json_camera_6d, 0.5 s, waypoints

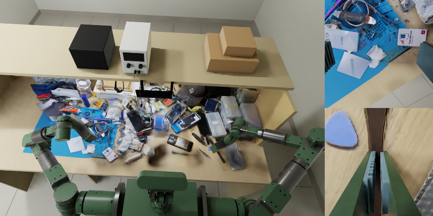R 359 269 1255, -9 47 88, 90 -34 28, 5. L -399 137 1061, 2 32 95, 71 66 -24, 86. Camera 1195, 3 -56 -83
{"right": {"position": [0.359, 0.269, 1.255], "rotation": [-0.433, -0.810, 0.395, 0.897, -0.345, 0.276], "gripper": 0.005}, "left": {"position": [-0.399, 0.137, 1.061], "rotation": [0.702, -0.679, 0.216, 0.712, 0.661, -0.237], "gripper": 0.086}}

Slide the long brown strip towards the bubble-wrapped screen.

{"right": {"position": [0.359, 0.269, 1.256], "rotation": [-0.432, -0.811, 0.395, 0.898, -0.345, 0.275], "gripper": 0.032}, "left": {"position": [-0.397, 0.135, 1.061], "rotation": [0.702, -0.679, 0.216, 0.712, 0.661, -0.238], "gripper": 0.086}}
